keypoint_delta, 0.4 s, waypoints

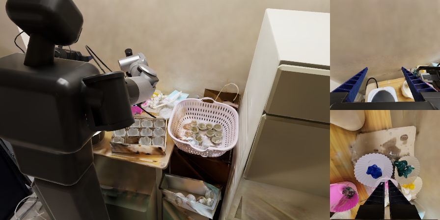R -131 818 1119, 1 96 27, 42 -25 87, 11. L -422 570 1183, 41 30 86, 91 -2 -42, 103. Camera 840, 0 62 78, 100 0 0

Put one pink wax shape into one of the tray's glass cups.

R501496498503499508495503492 L500500500496500502504500498
